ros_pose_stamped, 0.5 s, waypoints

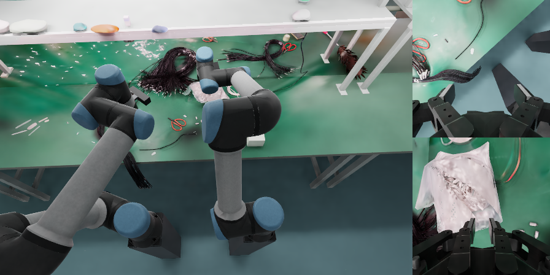R 699 -40 166, 26 1 -97, -95 -18 -26, 22. L 330 243 320, 1 -2 -100, -67 -74 1, 85. Camera -182 -23 1049, 53 -1 -85, -4 -100 -1
right_pose: {position: {x: 0.6986, y: -0.0401, z: 0.1660}, orientation: {x: -0.762, y: 0.634, z: -0.097, w: 0.088}}
right_gripper: {position: 0.0216}
left_pose: {position: {x: 0.3304, y: 0.2432, z: 0.3200}, orientation: {x: 0.934, y: -0.358, z: 0.005, w: 0.007}}
left_gripper: {position: 0.0849}

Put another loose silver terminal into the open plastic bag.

right_pose: {position: {x: 0.5733, y: 0.0114, z: 0.0393}, orientation: {x: -0.752, y: 0.660, z: 0.001, w: -0.001}}
right_gripper: {position: 0.0212}
left_pose: {position: {x: 0.3304, y: 0.2432, z: 0.3199}, orientation: {x: 0.934, y: -0.358, z: 0.005, w: 0.007}}
